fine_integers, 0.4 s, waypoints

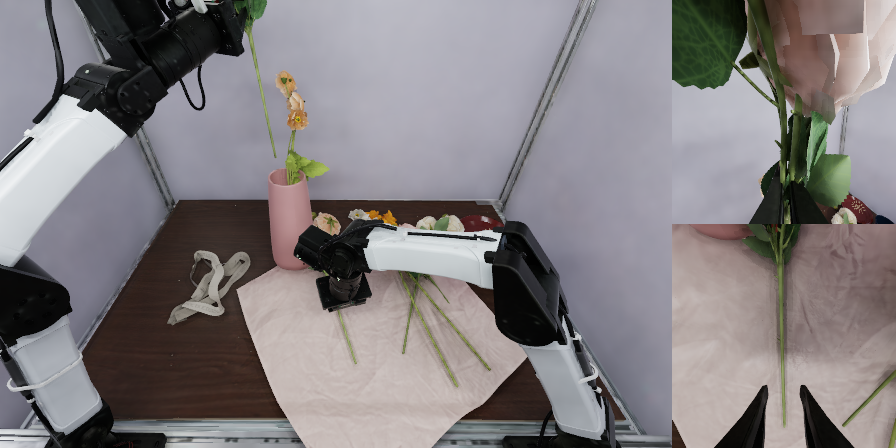R 276 -13 76, 29 4 -96, 28 -96 4, 33. L 426 144 616, 83 -47 29, -50 -87 1, 4. Camera -157 0 667, 77 0 -64, 0 -100 1
27601,-1265,7576,-30731,-4535,-4650,3350,42601,14424,61550,15997,-4157,21628,412

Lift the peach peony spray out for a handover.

28904,-715,4085,-30385,-4261,-5024,3424,42955,13529,56082,15922,-4086,21646,0
